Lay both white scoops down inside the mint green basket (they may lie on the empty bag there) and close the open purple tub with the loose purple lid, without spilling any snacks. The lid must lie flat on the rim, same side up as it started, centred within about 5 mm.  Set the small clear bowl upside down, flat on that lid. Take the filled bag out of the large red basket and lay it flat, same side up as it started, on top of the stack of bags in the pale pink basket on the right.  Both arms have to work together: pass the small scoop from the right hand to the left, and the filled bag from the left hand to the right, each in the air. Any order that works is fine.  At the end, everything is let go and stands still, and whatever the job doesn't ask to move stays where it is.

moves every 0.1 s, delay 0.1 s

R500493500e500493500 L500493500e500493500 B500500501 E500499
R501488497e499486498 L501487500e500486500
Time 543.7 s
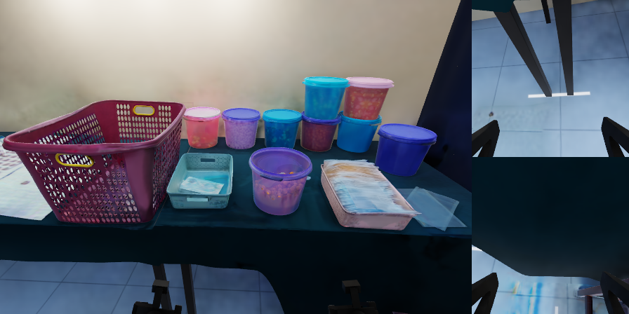C526 R585690365508560579599487499089e575661213 L440690364492560579599516498089e447660212 E500527

R501482497e499480497 L501481499e500480499
R500478498e499478498 L501479499e500478499
R501477499e499477499 L501478500e500477500
R501477499e499477499 L500478500e501477500
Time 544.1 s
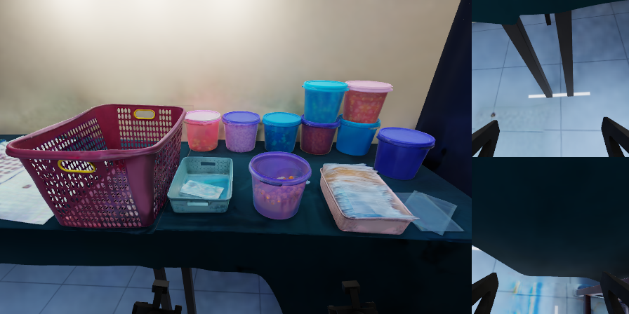C526 R587689363508561579599487500089e578659212 L442688362491560579599516499089e450659211 E500527

R501478498e499477499 L500477500e501477500
R501478498e500477498 L501477500e500477500
R500478498e500477498 L501477500e500477500
R501478498e499477499 L501477500e500477500
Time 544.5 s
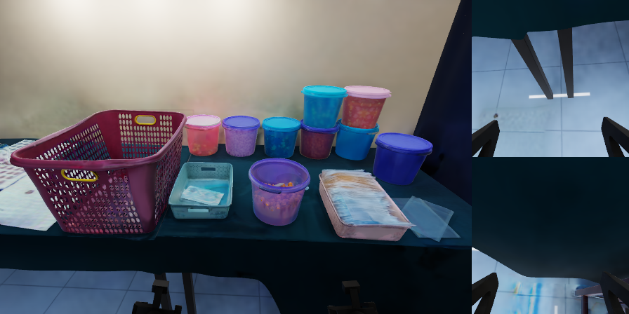C526 R588689364509561579599487499089e578659213 L443688364492560579599516498089e450659213 E500527

R501478498e499477499 L501478500e500477500
R501478499e499477499 L501478500e500477500
R501478499e499477499 L500477500e500477500
R501477499e500477499 L500478500e500477500
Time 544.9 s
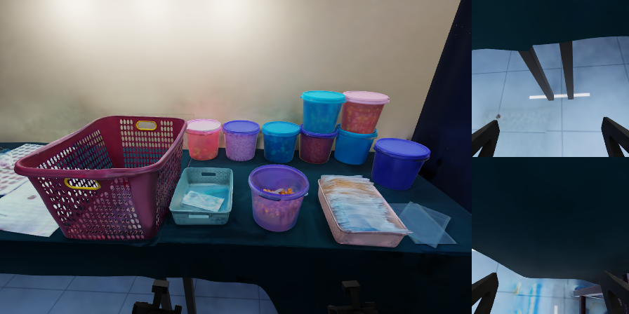C526 R590688362509561579599487498089e578659211 L444687364492560579599516497089e450658212 E500527

R501477498e500477498 L501478500e500477499
R501477498e499478498 L501478500e500477499
R501478498e499478499 L500478499e500478499
R501478499e499477499 L501478500e501477500
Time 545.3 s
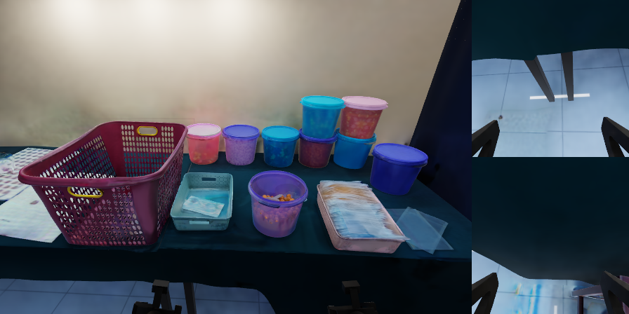C526 R586687363508561579599487499089e576657211 L441686363492560579599516498089e448657211 E500527

R501478499e499477499 L501478500e501477500
R501477499e500477499 L501477500e500477500
R500477498e500477498 L501478499e500477499
R501478498e499477498 L500477500e500477500
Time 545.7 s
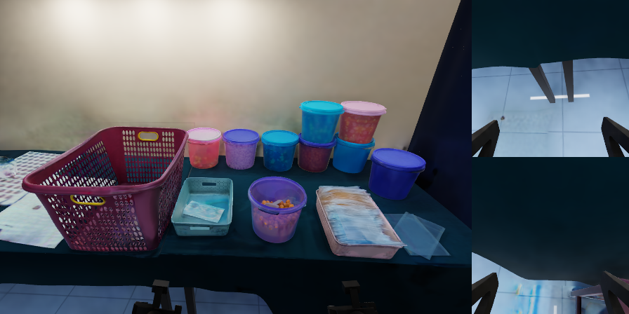C526 R587688367507561579599487501089e580659215 L442688364490560579599516500089e451659213 E500527

R501478498e499477498 L500477500e500477500
R501478499e499477499 L501477500e500477500
R501478499e499477499 L501478500e500477500
R501477498e499477498 L501478500e500477500
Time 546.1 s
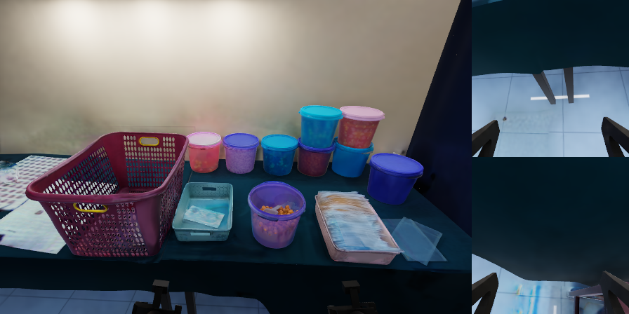C526 R584686368508561579599487499089e574657216 L439685367492560579599516498089e446656216 E500527

R501477498e499478498 L501477500e500478500
R500478498e500478498 L500478500e500478500
R500478499e500477499 L500478500e500477500
R501478498e499477499 L500478500e500477500
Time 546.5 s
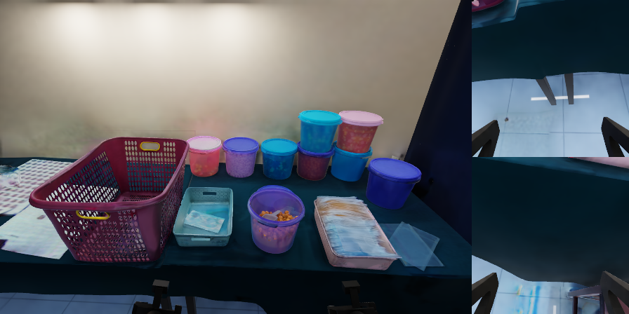C526 R587685364509561579599487499089e576656213 L441684365492560579599516498089e448655213 E500527

R501477498e499477499 L500477500e500477500
R501478498e499477499 L501477500e500477500
R501478499e500477499 L501477500e501477500
R501477499e499477499 L500477500e501477500
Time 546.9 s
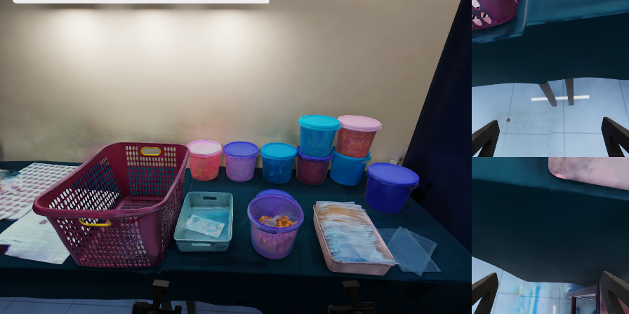C527 R587692365507561579599487501089e580662213 L442691362490560579599516500089e451662210 E500527

R501477499e499477499 L500478500e500477500
R501478498e499477498 L500477500e500477500
R501478498e499477498 L500478500e500477500
R500478498e499477498 L500478500e500477500
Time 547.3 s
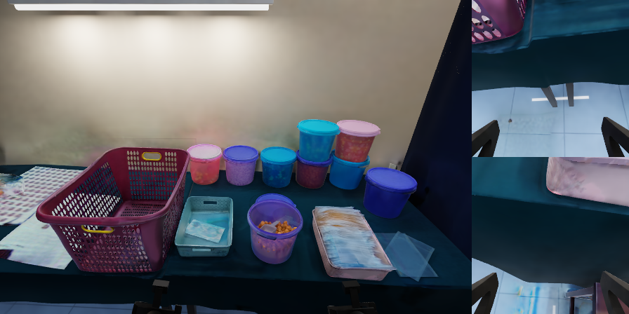C526 R588689363508561579599487499089e578659212 L443688363492560579599516498089e450659211 E500527

R500478498e500477498 L500478500e500477500
R501478499e500478499 L500478500e500477500
R501477499e500478499 L500478500e500478500
R501477500e499477499 L500478500e500477500
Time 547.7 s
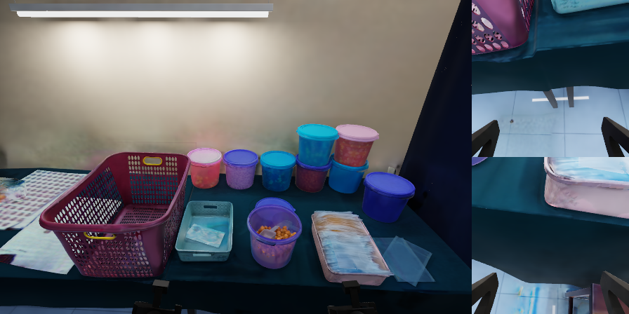C526 R586689364509561579599487499089e575659212 L441688365492560579599516497089e447659213 E500527

R501477499e499477499 L500477500e500477500
R500477499e500477499 L500477500e500477500
R500477499e500477499 L500477499e500477499
R501478499e500477499 L500477500e500477500
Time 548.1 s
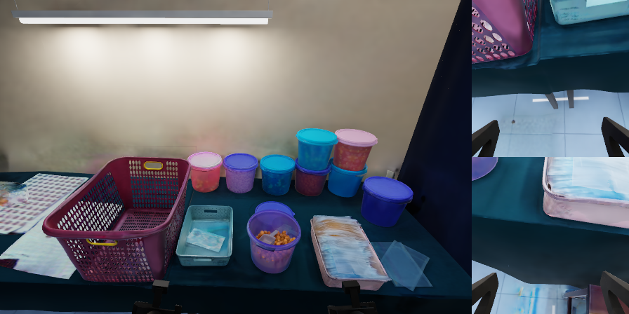C526 R588687366508560579599487499089e578658214 L443686365492561579599516498089e450657213 E500527

R501477499e499477499 L500477500e500477500
R501477499e499477499 L500477500e500477500
R501478499e499477499 L500477500e500477500
R500478499e500477499 L500477500e500477500
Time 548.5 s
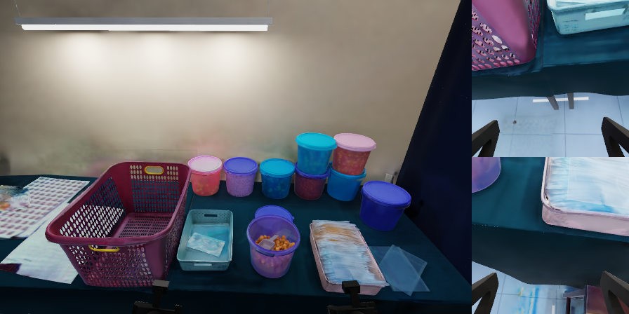C526 R587688364509560579599487499089e577659212 L442688364492561579599516498089e449659212 E500527

R500477499e500477499 L500477500e500477500
R501477499e500477499 L500477500e500477500
R501477499e499478499 L500477500e500477500
R501477499e499478499 L500477500e500478500
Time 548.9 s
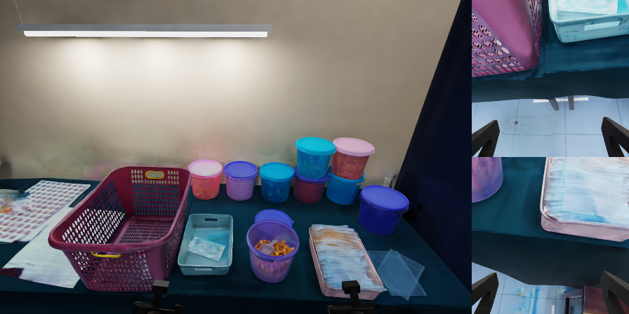C526 R588689364509560579599487499089e578660212 L443689364492561579599516498089e450659212 E500527

R500478499e500477499 L500477500e500477500
R501477499e500477500 L500477500e500477500
R501477500e500477500 L500477500e500477500
R501483499e499483500 L500483500e500483500
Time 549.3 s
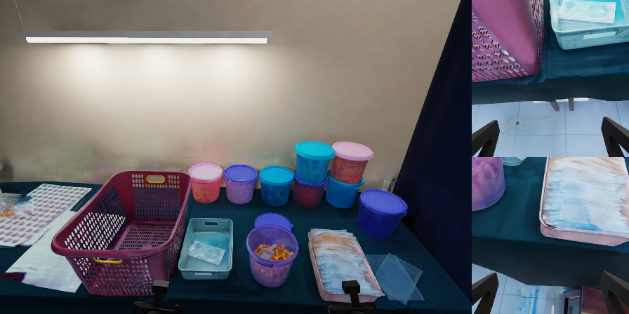C526 R588687364508560579599487499089e578658212 L443687364492561579599516498089e450658212 E500527

R501491499e499490499 L500490500e500490500
R501497499e499496499 L500496500e500495500
Re500497499 Le500497500
Re500497499 Le500497500
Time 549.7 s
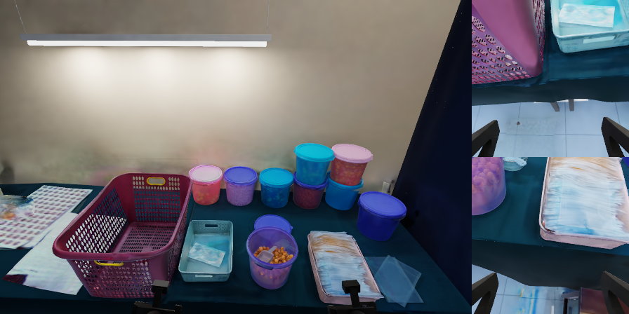C526 R588688364508560579599487499089e578659213 L442688364492560579599516498089e449659213 E500530

Re500497499 Le500497500
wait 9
E500696
E500696
E500654
E500579
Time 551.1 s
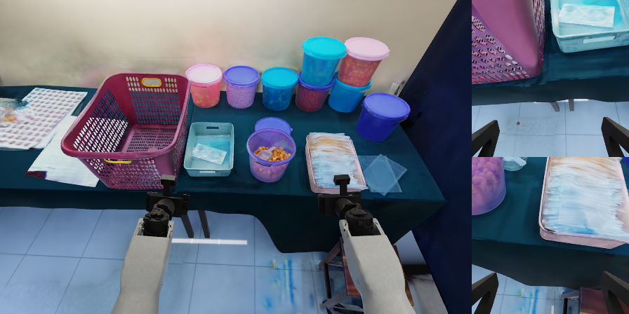C549 R587680362509560579599487499089e577651210 L442680362492560579599516498089e449651210 E500552

E500519
hold
hold
R497497498497492499483 L506496497500500496460
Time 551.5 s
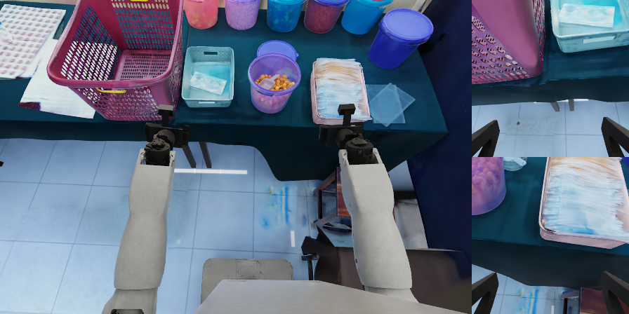C567 R589683359509560579599487499089e580654208 L444683360492560579599516498089e451654208 E500566

R494495496495485497483 L512493495499501493460
R500491496494482495491 L515491494499501491460
R505490497495483495500 L516491494500501491480
R502491497495482495500 L517492494500501491495
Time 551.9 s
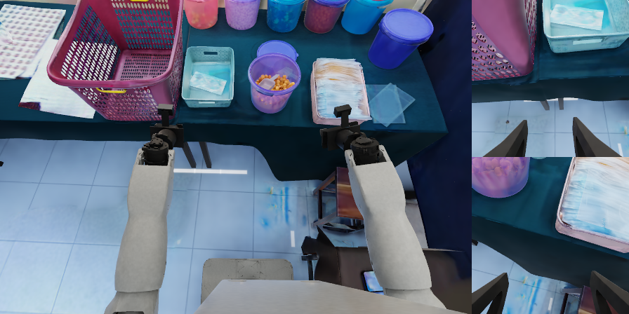C567 R586684357494567574597486520071e592652208 L448681358498562579600507496036e452654207 E500566

R499489498495481495500 L515492494499501492500
R499490497494482495500 L515492494499501491500
R502490498494482495500 L515491495500500491500
R501489499495482496500 L515491494500500491500
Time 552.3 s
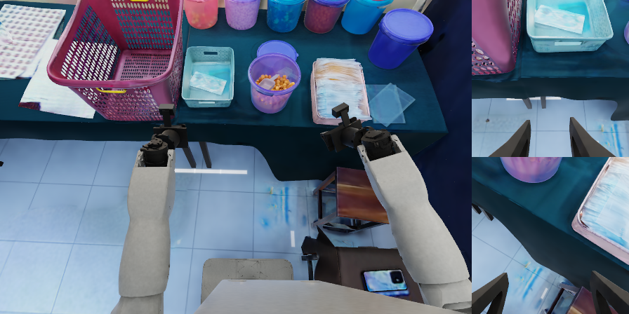C567 R584682354479574564587485546071e612646212 L453678356507562578600495495034e456654205 E500566

R501489499495482496500 L517492494499501491500
R501490499495482496500 L516491494499501491500
R500490499495482495500 L514491494500501492500e502498495
R501489501496482495500 L515490494500501491500e500498495
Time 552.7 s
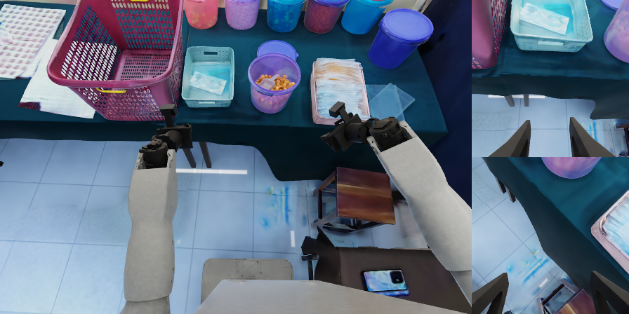C567 R581680352466580550572487569071e627637220 L460675354516562577598482494034e460654204 E500566

R501489501497482495500 L513492493499501492500
R502489501497482496500 L512492494499500492500
R501490500497482496500 L513491495500500492500
R500491500498481495500 L517491494500501491500e500498495
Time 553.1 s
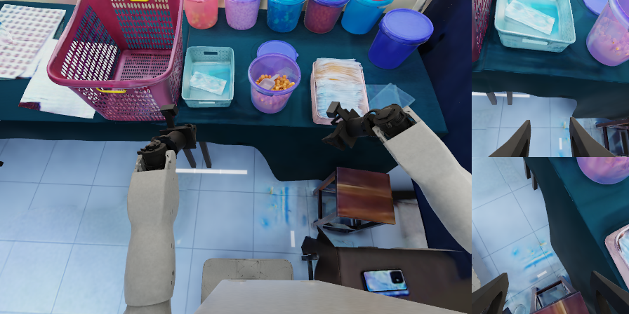C567 R579678350459585534550490586071e636628229 L464673351524560576596471493034e461654202 E500566

R499490501498481495500 L517491493499501491500e495498495
R499490501499481496500 L513492493499501492500
R499490501500482496500 L508492495499500493500
R498492500500481496500 L512492494499501492500
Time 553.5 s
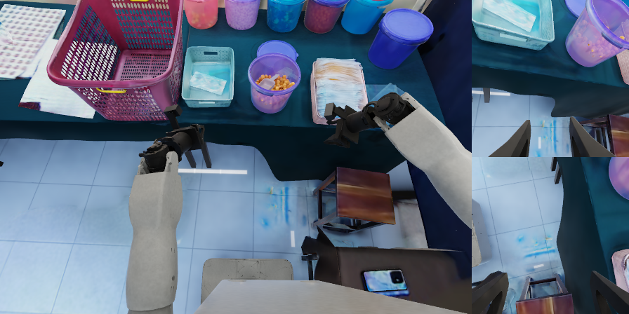C567 R577676348456588519525491597071e640622237 L471670349533558575591459492034e462654201 E500566

R497494498499481496500 L517490494500501491500e495498495
R497493499500481496500 L517490494500501491500e490498494
R496492500501481497500 L512492494499501492500
R497493499502481497500 L506492495499500493500
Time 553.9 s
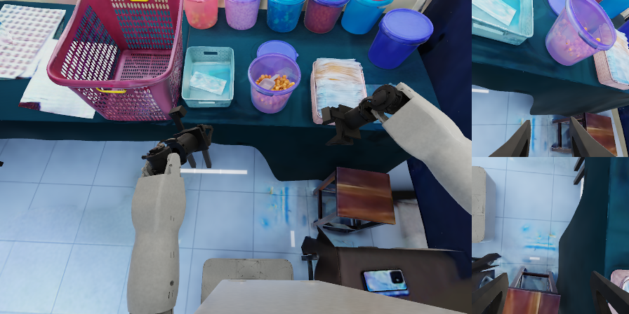C567 R575675346457590506497492600071e641618243 L479667346542553573584447491034e462654199 E500566

R497494499502481497500 L513491494499500492500e493498495
R496495497502480497500 L518491494500501491500e488498493
R496496498502481497500 L514492493500502492500
R495496498503481497500 L504493495499500494500
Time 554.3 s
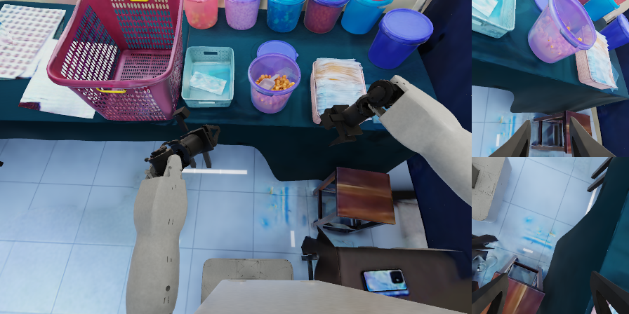C567 R574674345461592496469491595071e641616248 L485664344550548572577436490034e461654197 E500566

R493496498503481498500 L512491495499500492500e492498495
R493496497503480498500 L517490494500501491500e487497494
R495497497504480498500 L514492493500501492500
R495497498504481498500 L505494495499500494500
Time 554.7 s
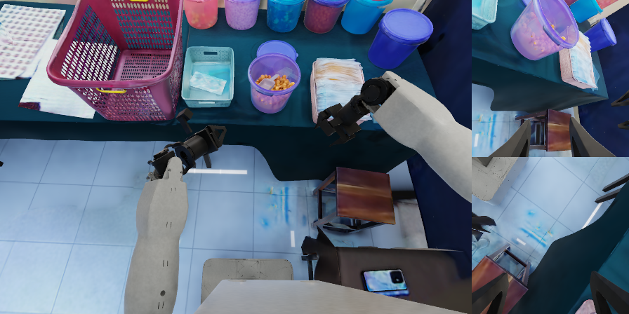C567 R572674343466593490444489582071e640614252 L490661342556543571568428490034e459654196 E500566

R495497497504481498500 L512492495499500492500e488497496
R494497497504480498500e502490509 L518490494499501491500e482497495
R494496496504480498500e502489509 L512492493500501493500
R495494498505481498500 L504494495499500494500
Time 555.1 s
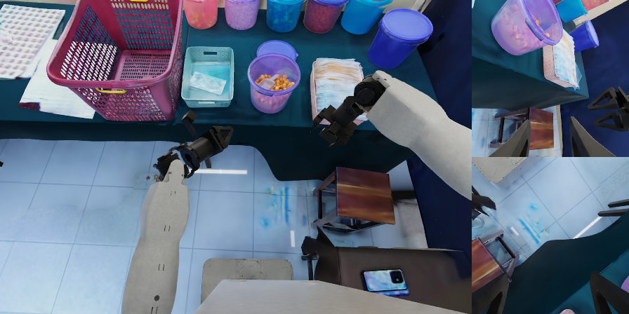C567 R570675340472595485424487563071e639613255 L496658339562537570559420490034e456653194 E500566

R497493500505481499500 L512492494499500492500e487497496
R497496498504482499500 L516491494499501491500e481497497
R497498497503485498500 L510494495500501495500
R497498497502488498500e503489507 L499497499500499498500
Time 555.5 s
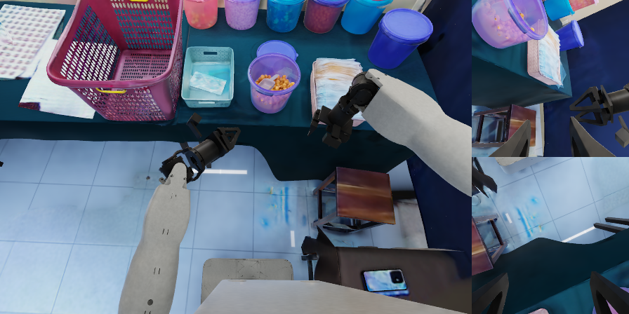C567 R568674340477596485410485542071e639611257 L501655337567530568549413490034e453653193 E500566

R498497499502493499500e505487507 L503497498e482496500
R499494502502494500500 L506496497500501497500e478496501
R502494503503492499500 L503497497500501498500
R500497500502491499500 L498497500500499498500
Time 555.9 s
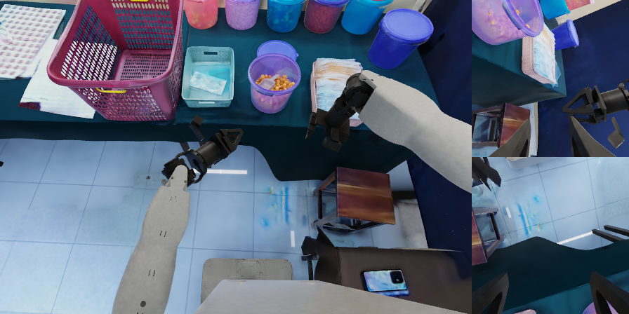C567 R567674339480597485406486530071e640609259 L503654336568528568545411490034e448652192 E500566

R498499497501491499500 L505495498499500496500e489497501
R497498498501493499500e504488506 L508495498499501496500e486496502
R499498499501496500500e504488505 L501498499
R500494503 L494499502
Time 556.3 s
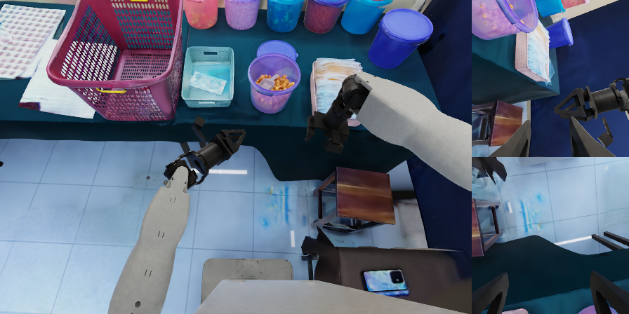C567 R566675337483597483403487520071e640607260 L505653334570525567540409491034e445652192 E500566

R504494505 L498498502
R502498501 L499499501
hold
hold
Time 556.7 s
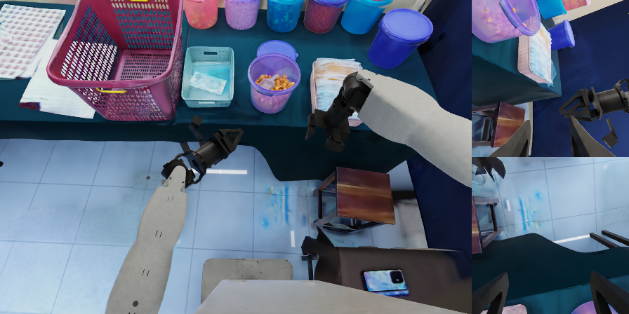C567 R566673338483597485403486520071e641606261 L504653335569525567541409491034e444652193 E500566

hold
hold
hold
L500498500
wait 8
R500498500
hold
hold
hold
hold
hold
hold
B505500500
B510501500
B515501500
B519501499
B520501499
R499498500 B520501499
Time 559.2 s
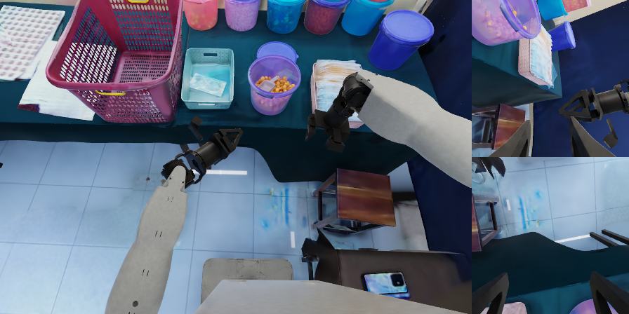C565 R565668339483597485403486520071e639600262 L502648336570525567541409491034e442646194 E500566

B520501500
B520502500
B520502500
B520502499
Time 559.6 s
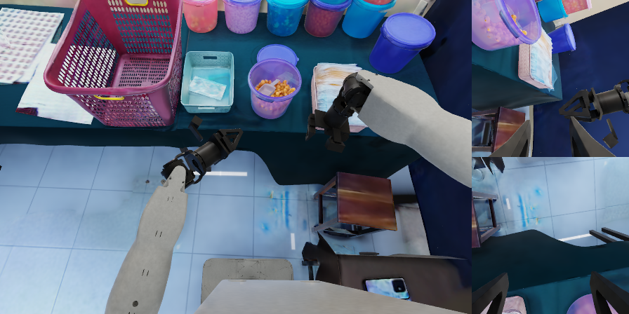C566 R562669341483597485403486519071e637602263 L499649337569525568541409491034e440648195 E500566

B520502499
B520502499
B520502500
B520502500
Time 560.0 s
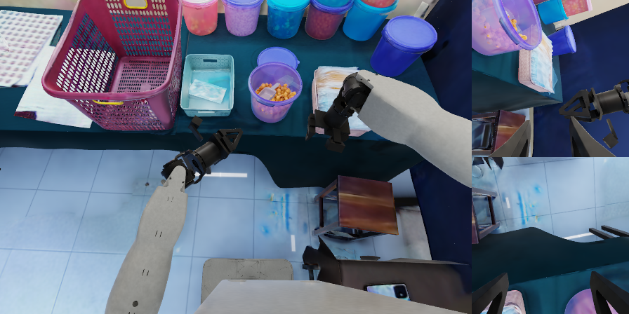C565 R568666338483597484403486519071e643599261 L506646335569525568541409492034e447644192 E500566

B520502500
B520502499
B520502499
L500498501 B520502499
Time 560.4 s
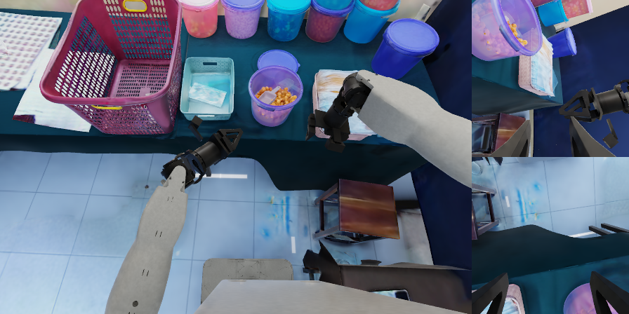C565 R566668343483597484403486519071e641601267 L503648340569525568541409492034e444646197 E500566

B520502500
B520501500
L500498500 B520501499
B520501499
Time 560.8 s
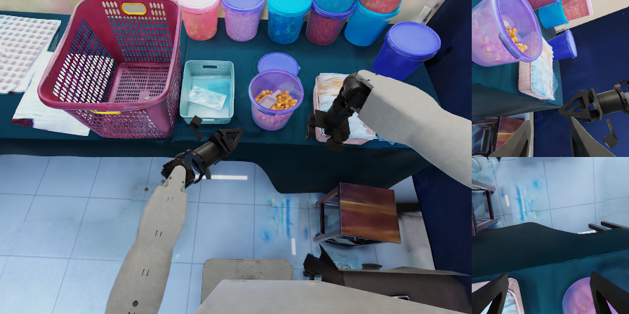C566 R565669337483597485403486519071e639601260 L502648334569525568541409491034e442647191 E500566

B520502499
B520502499
B520502500
B520502500
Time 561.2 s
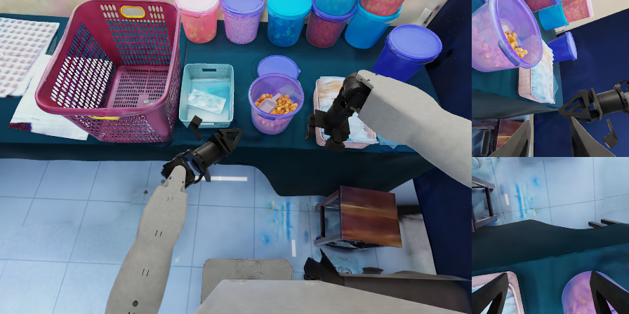C565 R564664345483597485403486519071e638597268 L501644342569525568541409491034e441642199 E500566

B520502499
B520502499
B520502499
B520502500
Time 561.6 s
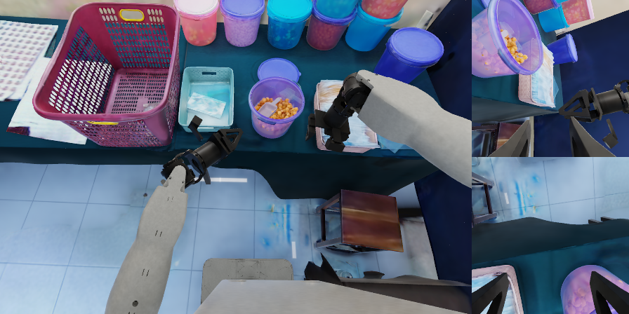C565 R567668344483597485403486520071e641600266 L504647341570525567541409491034e444646198 E500566

B520502500
B520502499
B520502499
B520502499
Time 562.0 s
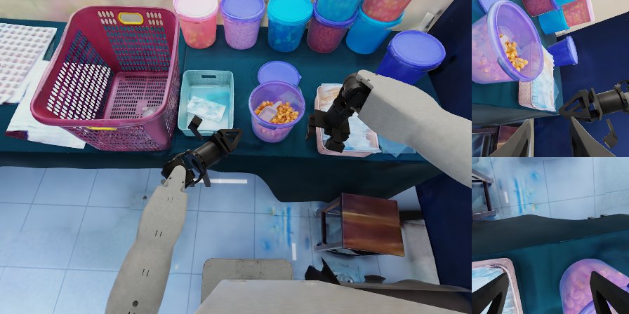C566 R565669336483597485403486519071e639601259 L502649333569525568541409491034e442647190 E500566

B520502499
B520502499
B520502500
B520502500
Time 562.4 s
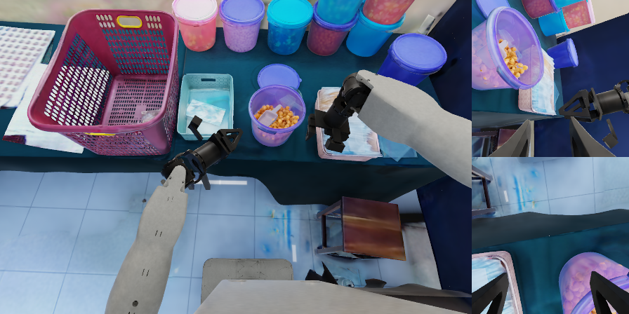C566 R565668340483597485403486519071e639600263 L502647337569525568541409491034e442646194 E500566

B520502499
B520502499
B520501499
B520501499
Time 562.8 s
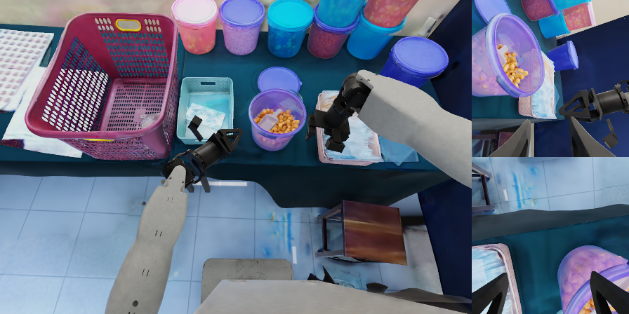C566 R564667340483597485403486519071e638600262 L501647336569525568541409491034e441645194 E500566

B520502500
B520502500
B520502499
B520502499
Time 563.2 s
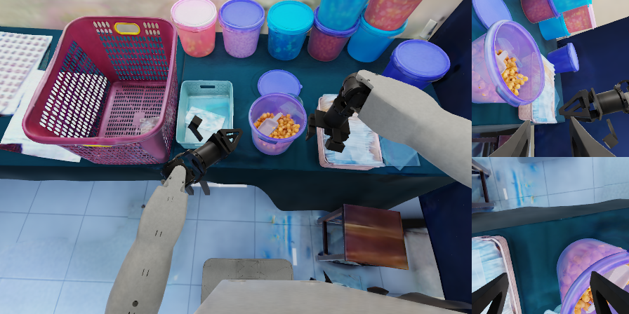C566 R566668339483597484403486518071e641600263 L503648336569525568542409492034e445646193 E500566

B520502500
B520502499
B520502499
B520502499
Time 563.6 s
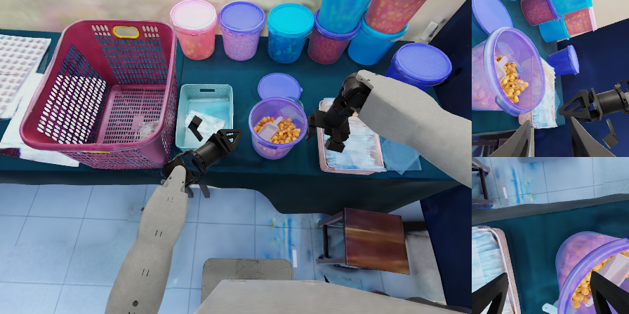C566 R565669339483597484403486519071e640601262 L502648336569525568541409492034e443647193 E500566

B520502500
B520502500
B520501499
B520501499
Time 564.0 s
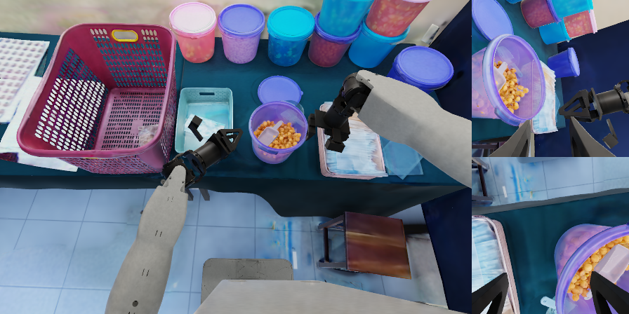C566 R565670338483597484403486518071e640602262 L502649334568525569542409492034e444648191 E500566

B520502499
B520502499
B520502499
B520502500
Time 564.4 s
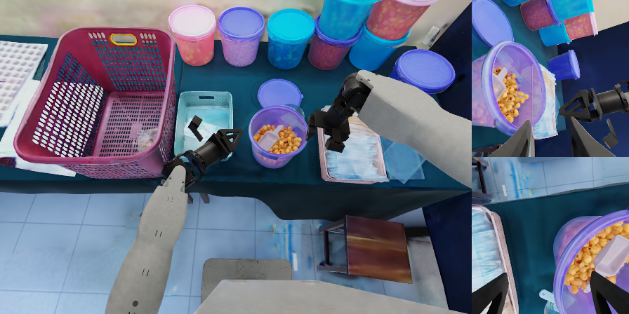C566 R565668340483597485403486519071e640600262 L502648337569525568541409491034e443646194 E500566

B520502500
B520502499
B520502499
B520502499
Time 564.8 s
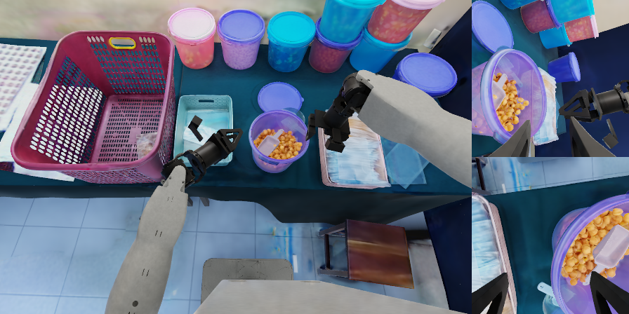C566 R564672339483597484403486519071e638604262 L501652336569525568541409492034e442650193 E500566

B520502499
B520502499
B520502499
B520501500
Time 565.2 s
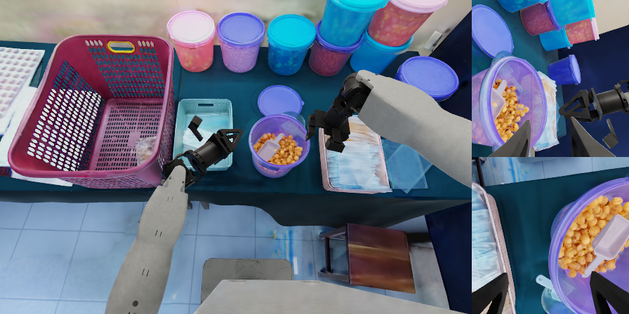C566 R568668339483597484403486519071e642601262 L505648336569525568541409492034e446646193 E500566

B520501500
B520502499
B520502499
B520502499
